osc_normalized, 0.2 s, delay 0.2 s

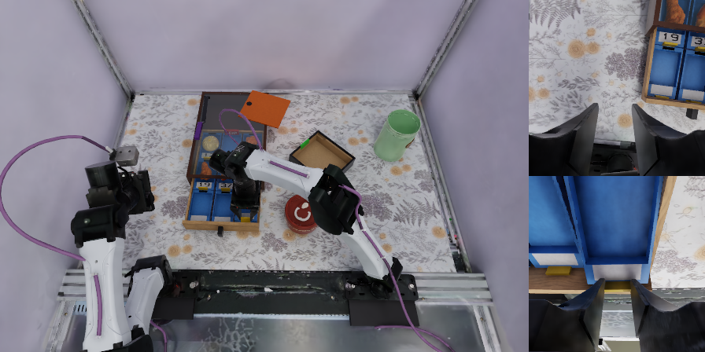R 196 77 78, -4 2 -100, -5 -100 -2, 30. L 184 335 220, 71 6 -71, 10 -100 1, 38. Camera -174 -3 966, 49 3 -87, 1 -100 -2

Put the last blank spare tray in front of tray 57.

[-0.014, 0.004, -0.033, -0.002, 0.005, 0.004, 0.44, 0.000, 0.000, 0.000, 0.000, 0.000, 0.000, 0.12]
